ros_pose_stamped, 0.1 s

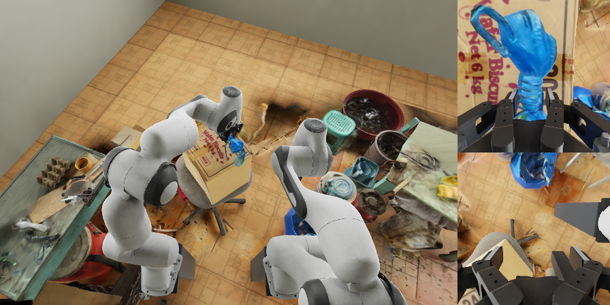R 322 -276 428, -4 -1 -100, -100 -3 4, 85. L 527 -15 352, 0 0 -100, 56 -83 0, 35. Camera -116 -4 1388, 48 -1 -88, 3 -100 2
right_pose: {position: {x: 0.3215, y: -0.2765, z: 0.4281}, orientation: {x: 0.717, y: -0.697, z: -0.008, w: 0.017}}
right_gripper: {position: 0.0850}
left_pose: {position: {x: 0.5266, y: -0.0152, z: 0.3517}, orientation: {x: 0.957, y: 0.291, z: -0.002, w: 0.002}}
left_gripper: {position: 0.0351}

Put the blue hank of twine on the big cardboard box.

left_pose: {position: {x: 0.5342, y: -0.0156, z: 0.3508}, orientation: {x: 0.955, y: 0.296, z: 0.001, w: -0.001}}
left_gripper: {position: 0.0000}
